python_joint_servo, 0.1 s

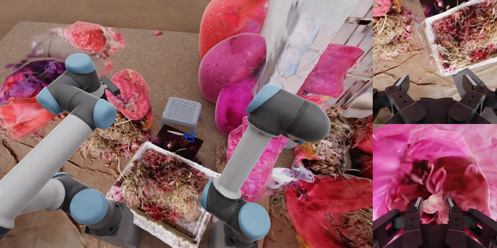R joints -211 -54 110 -146 -90 -56, 563 -477 547, 1 -1 -100, 42 -91 1, 36. L joints -203 -117 116 -90 -89 19, 330 309 904, 2 1 -100, -67 -75 -2, 85. Camera -171 -45 1630, 57 2 -82, 8 -100 3
right.servo_j([-3.676, -0.950, 1.912, -2.542, -1.570, -0.971])
right.gripper.move(0.036)
left.servo_j([-3.546, -2.048, 2.031, -1.565, -1.553, 0.326])
left.gripper.move(0.085)

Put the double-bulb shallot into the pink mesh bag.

right.servo_j([-3.677, -0.938, 1.917, -2.555, -1.570, -0.972])
right.gripper.move(0.000)
